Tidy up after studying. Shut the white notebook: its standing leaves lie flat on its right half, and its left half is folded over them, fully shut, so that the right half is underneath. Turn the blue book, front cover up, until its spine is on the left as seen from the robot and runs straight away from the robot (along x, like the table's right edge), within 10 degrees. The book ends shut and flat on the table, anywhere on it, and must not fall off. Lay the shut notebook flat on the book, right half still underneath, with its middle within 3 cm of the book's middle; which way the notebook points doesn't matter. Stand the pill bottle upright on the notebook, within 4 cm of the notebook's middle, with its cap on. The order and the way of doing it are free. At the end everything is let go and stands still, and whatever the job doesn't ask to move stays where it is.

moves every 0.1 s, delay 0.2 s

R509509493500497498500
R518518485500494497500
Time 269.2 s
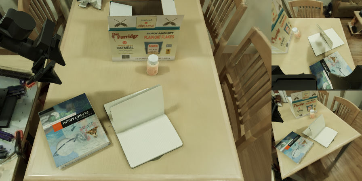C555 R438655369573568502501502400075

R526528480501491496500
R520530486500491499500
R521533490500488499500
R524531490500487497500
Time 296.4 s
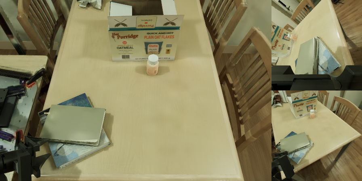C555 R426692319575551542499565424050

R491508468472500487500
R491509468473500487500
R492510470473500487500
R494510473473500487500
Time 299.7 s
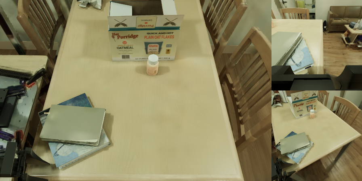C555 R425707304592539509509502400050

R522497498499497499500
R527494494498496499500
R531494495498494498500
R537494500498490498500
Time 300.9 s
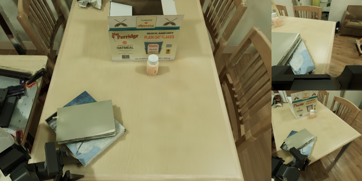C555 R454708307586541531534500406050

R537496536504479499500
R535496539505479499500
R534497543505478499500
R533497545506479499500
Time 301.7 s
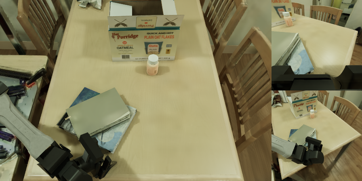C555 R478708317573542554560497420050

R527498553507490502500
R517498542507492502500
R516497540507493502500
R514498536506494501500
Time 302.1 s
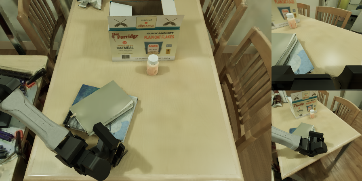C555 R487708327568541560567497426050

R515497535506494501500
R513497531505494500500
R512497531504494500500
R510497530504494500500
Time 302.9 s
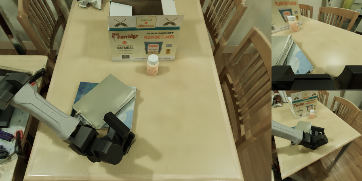C555 R494708338565541564571499429050

R507497526504494500500
R507497526504494500500
R506497524504495500500
R504497522504495500500
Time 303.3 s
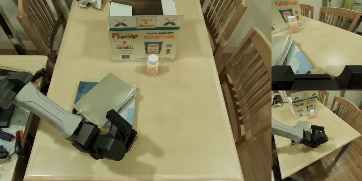C555 R496708341564541565571499430050

R503497520504495500500
R502497519504495500500
R502497518504495500500
R502497518504495500500
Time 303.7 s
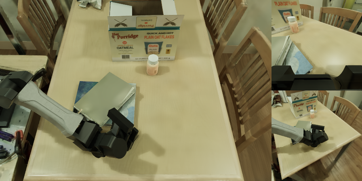C555 R497708342564541565572499430050

R502497517504495500500
R500497514504496500500
R498498510504497501500
R496498505503498501500
R496498502503499501500
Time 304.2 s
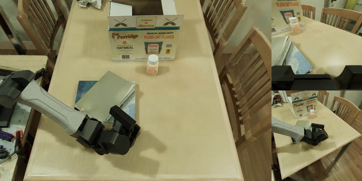C555 R498708345562540567573499432050

R496498501
R496498501
R496498501
R497498501
R497499500
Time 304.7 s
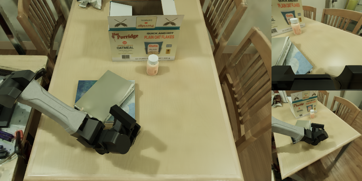C555 R498708346562539568574500433050

R498499499
R498499499
R499500498
R499499498
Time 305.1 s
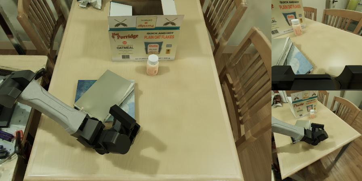C555 R498708347561539569574502433050

R499499498
R500500498
R500499498
R500499498
R500499498
R500499498
R503500484499504499525
R506500471499508499525
R508498462499512500515
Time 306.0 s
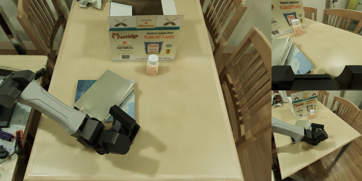C555 R497708347561538569574503433055

R512496458497514499500
R515477468494512498500
R517456476492510496500
R517442488491509495500
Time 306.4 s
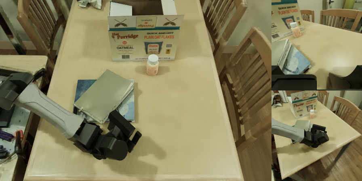C555 R496706343563536569571510430075

R516431497490508494500
R516440509489509494500
R516457520489509494500
R515477522490510496500
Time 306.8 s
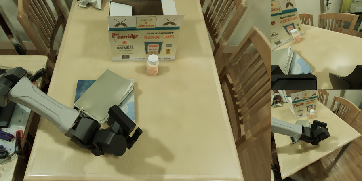C555 R497694344564535568569512429075

R514495522490511497500
R517501518490513497500
R518498516490514495500
R521489502490514492500
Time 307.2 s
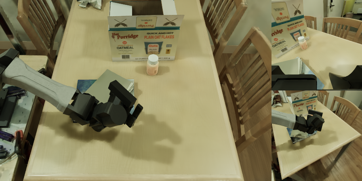C555 R496688360562537569570512430075

R523481504489514490500
R525479507489514489500
R523480514490514489500
R522483506491513490500
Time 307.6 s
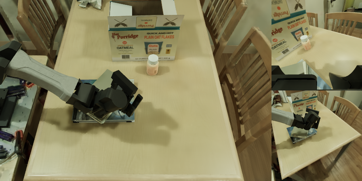C555 R496690371562540567568514428075

R522484510491512490500
R522484510492513490500
R522483515492514491500
R522482504492513490500
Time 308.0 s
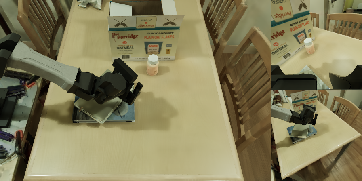C555 R497690382563541566567512427075

R522479510492512490500
R522478512493513490500
R522478515493513490500
R522478507494513489500
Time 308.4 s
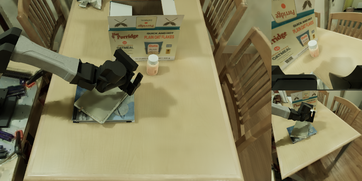C555 R497690393564542564566512426075

R522478505494512489500
R523477500494513489500
R523478498494513489500
R524477495494513489500
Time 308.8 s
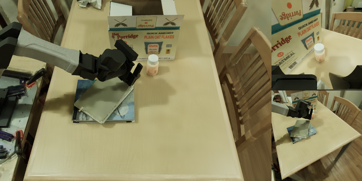C555 R497690403564543563566511426075

R524476494495512488500
R524475494495511488500
R525475493495511488500
R525475492495511488500
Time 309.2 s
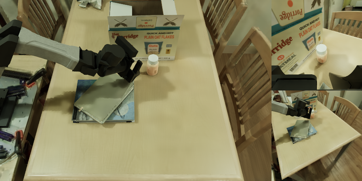C555 R497690407565544561564511424075

R525474492495511488500
R526474492496510488500
R526474490496510488500
R526474487496510488500
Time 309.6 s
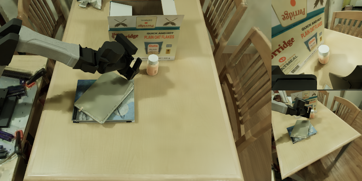C555 R497690410566545561564511424075

R525477485495510488500
R525478484495510488500
R525478484495510488500
R524478485496510488500
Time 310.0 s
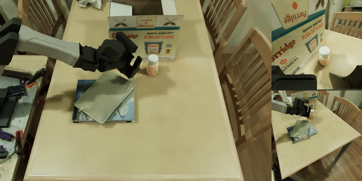C555 R497689411566544561563510423075

R522479486496509489500
R517484488497507492500
R511490490497505495500
R506495492498504498500
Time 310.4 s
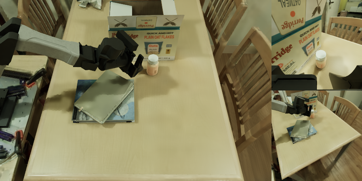C555 R501686409571541557560505420075

R502500495
R499501498
hold
R498501501
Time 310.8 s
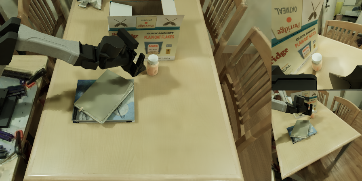C555 R504684407575539553557501418075

R498501500
R498501500
R498501501
R498501501
R498501501
R498500501
R498500501
hold
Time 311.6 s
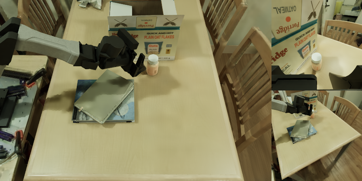C555 R504684407575540553557501418075

hold
hold
hold
hold
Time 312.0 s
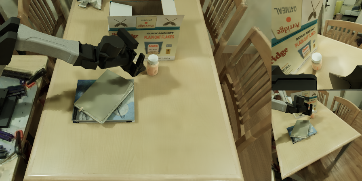C555 R504684407575540553557501418075

R508508506
R516515512
R524522516
R526537519
R522551519499500505500
R518553516498501506500
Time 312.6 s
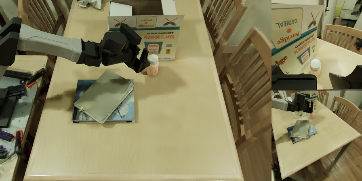C555 R509679410577535554558499419075

R516547511499502506500
R511535506499503505500
R510530504499503504500
R508530504499503504500
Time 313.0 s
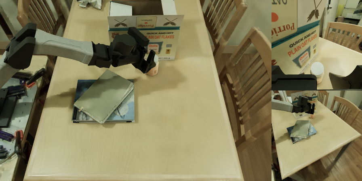C555 R515688415575537555559499420075

R509533505499502505500
R507538506499502506500
R505541505499502507500
R504541505499502507500
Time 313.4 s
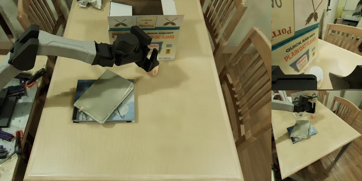C555 R518687416576535555559498419075

R504539505499502507500
R504536503499503506500
R502534502499503506500
R500533501499503506500
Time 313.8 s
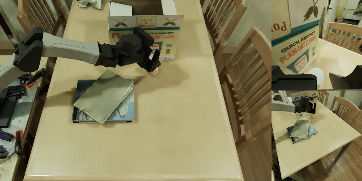C555 R520689418576536555559499420075

R500532500499502505500
R500532500499502505500
R500532500499502505500
R499529500499502505500
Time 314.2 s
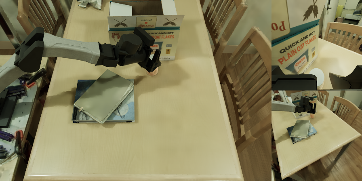C555 R520690418576536555559499419075

R499519501500501503500
R500506501
R501496500
R501495500
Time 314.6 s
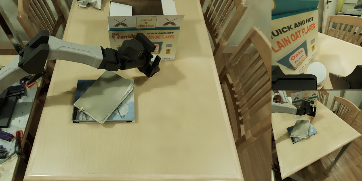C555 R520699418574541553558501418075

R501495500
R501495500
R501495500
R501496500
R500496500
R500497499
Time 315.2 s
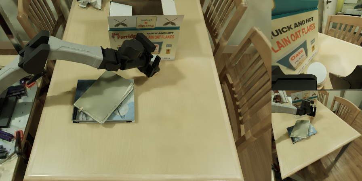C555 R520699418575540553558501418075

R500497499
R499497499
R499498499
R499498499
R499498499
R499498500
R500497500
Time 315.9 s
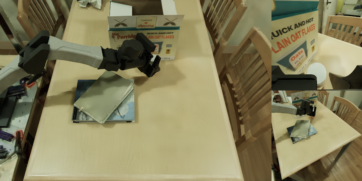C555 R520699418575540553558501418075

R500496501
R500496500
R500496500500500500460
R500496500500500500460
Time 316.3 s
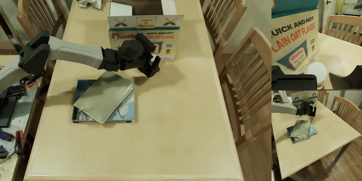C555 R520699418575540553558501418075

R500496501500500500460
R500496500500500500460
R500496500500500500460
R500496500500500500460
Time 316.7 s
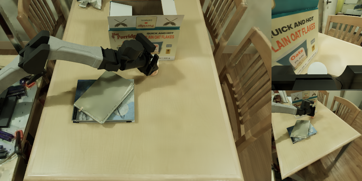C555 R520699418575540553558501418048

R492478493
R485460486500501499490
R479444482
R479434479500501497490
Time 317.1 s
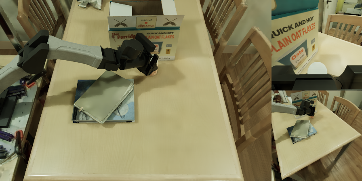C555 R518698418574542553558502418048

R477442473500503497490
R472460468500504499490
R467489466499504503490
R467508467499505504490
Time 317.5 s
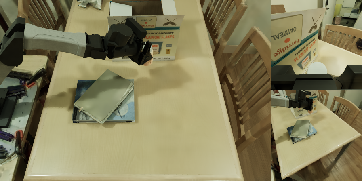C555 R512677414576538552556500417048

R469516469499505504490
R471514470499506502490
R474504470500506498490
R477495469500507495490
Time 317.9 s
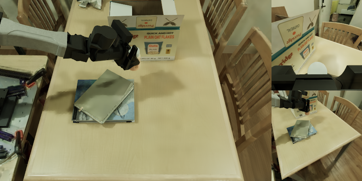C555 R497674402577542548552503414048

R478490468500508493490
R479491467500508493490
R478495467500508495490
R477500467500507496490
